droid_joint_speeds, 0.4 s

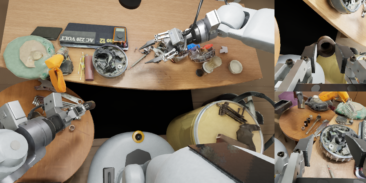R joints 22 52 -84 81 60 20 -51, 420 51 182, -25 86 -44, 94 32 10, 54. L joints 81 25 17 -132 -134 -12 15, 253 253 110, 46 -51 -73, 26 -71 66, 30. Camera 149 201 705, 25 -21 -95, -5 -98 20

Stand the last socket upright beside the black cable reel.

[0.01, -0.02, 0.00, 0.00, 0.01, 0.00, -0.02, 0.45, 0.08, -0.04, 0.14, 0.22, 0.02, -0.01, 0.08, 0.82]
